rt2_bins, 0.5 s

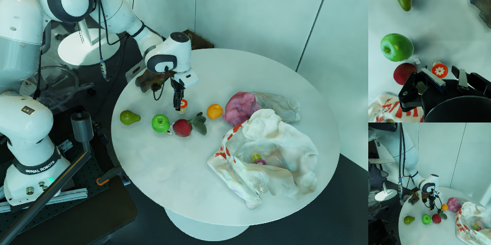R 574 123 56, -1 1 -100, 61 80 0, 79. Camera 172 -672 999, 30 56 -77, 88 -47 0

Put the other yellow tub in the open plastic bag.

0 127 128 127 128 128 128 41
